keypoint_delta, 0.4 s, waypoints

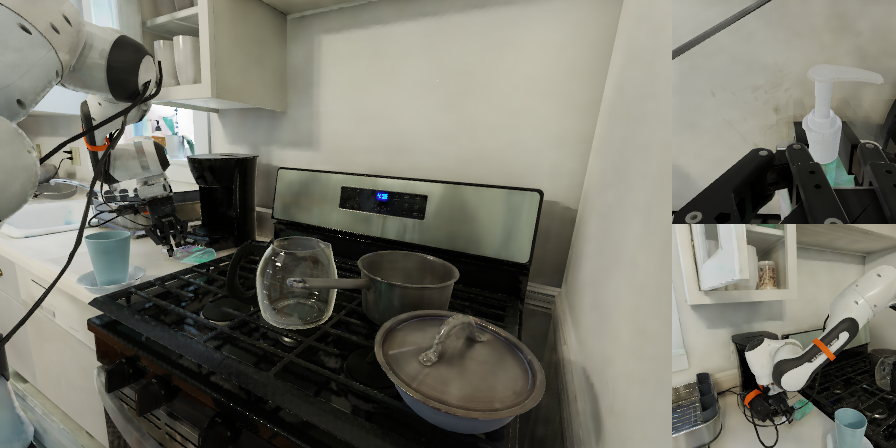R -475 329 956, 31 94 -13, 42 -1 91, 27. Camera 350, 1 22 97, 100 -5 0

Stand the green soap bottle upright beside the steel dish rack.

R501392477439513553416514503
